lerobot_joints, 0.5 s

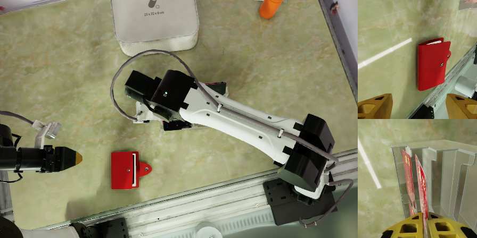R joints 50 120 105 -75 6 -31, 277 -9 115, 7 -6 -100, 98 -16 8, 1. L joints 22 105 62 -79 36 46, 222 293 86, -15 -70 -70, -13 -68 72, 50. Camera 144 17 808, 16 -4 -99, -23 -97 0
{"right_j1.pos": 49.6, "right_j2.pos": 119.6, "right_j3.pos": 105.1, "right_j4.pos": -74.9, "right_j5.pos": 5.7, "right_j6.pos": -31.1, "right_grip.pos": 1, "left_j1.pos": 21.8, "left_j2.pos": 104.7, "left_j3.pos": 62.4, "left_j4.pos": -78.8, "left_j5.pos": 36.0, "left_j6.pos": 45.8, "left_grip.pos": 53}

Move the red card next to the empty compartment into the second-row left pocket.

{"right_j1.pos": 49.7, "right_j2.pos": 120.8, "right_j3.pos": 104.9, "right_j4.pos": -74.8, "right_j5.pos": 7.7, "right_j6.pos": -29.9, "right_grip.pos": 0, "left_j1.pos": 21.8, "left_j2.pos": 104.7, "left_j3.pos": 62.4, "left_j4.pos": -78.8, "left_j5.pos": 36.0, "left_j6.pos": 45.8, "left_grip.pos": 54}
